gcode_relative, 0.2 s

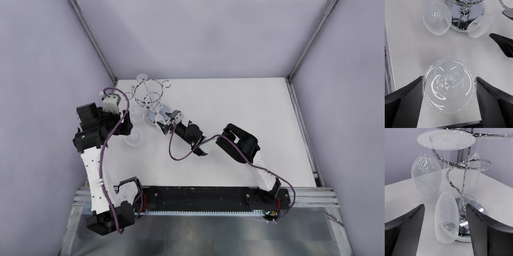R 344 192 152, 59 78 20, 79 -61 5, 60. L 245 338 266, 77 -12 -62, -16 -99 0, 70. Camera -168 16 962, 49 3 -87, 1 -100 -3

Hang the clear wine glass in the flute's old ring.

T1 G91 G1 X-10.1 Y-14.8 Z3.9 A-0.2 B0.1 C1.7 S60.2
T2 G91 G1 X0.9 Y-22.2 Z0.2 A0.0 B0.1 C-4.9 S54.1
